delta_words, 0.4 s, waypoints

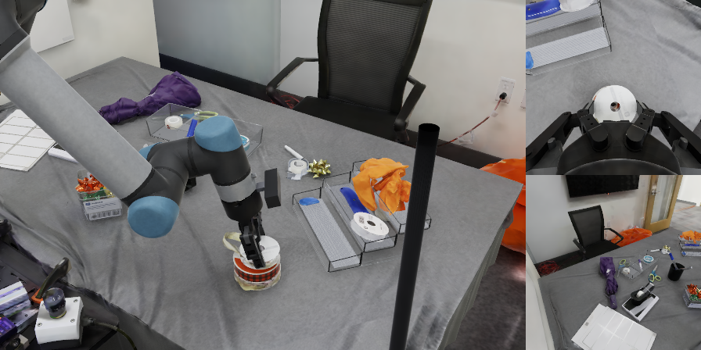R -4 762 848, 27 96 0, -1 0 -100, 79. Camera 837, 0 56 83, 100 0 0

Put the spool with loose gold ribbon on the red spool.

R left 1 down 7 tipleft 1 close 40
